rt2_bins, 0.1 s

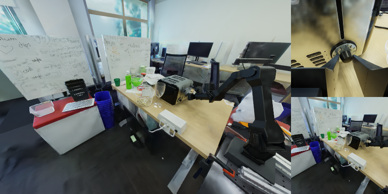R 454 -256 51, 86 -19 -47, -27 -95 -12, 22. Camera 140 520 476, 67 -52 -53, -60 -80 2

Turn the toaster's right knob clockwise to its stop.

0 128 128 128 136 127 124 200
